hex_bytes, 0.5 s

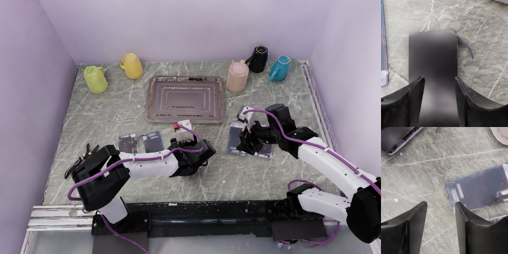R 169 843 426, -71 63 32, 47 7 88, 39. L -30 904 427, -10 62 78, 98 -9 20, 41. Camera 965, -1 86 51, 100 2 0

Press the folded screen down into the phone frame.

80080080080080080088E7FB804801800800800856
